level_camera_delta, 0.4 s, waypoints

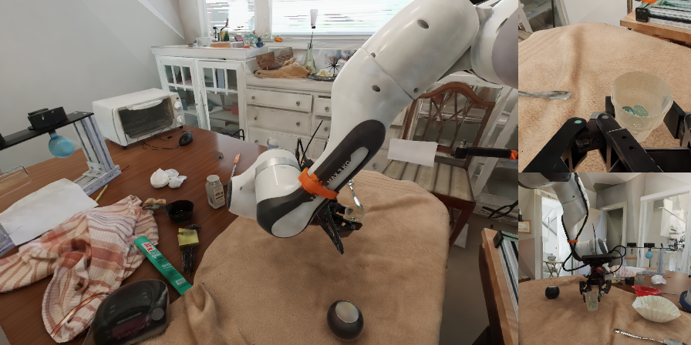R 234 459 501, 90 40 19, 16 12 -98, 49. Camera 529, -2 52 85, 100 3 0

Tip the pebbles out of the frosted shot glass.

R553503505536517510460
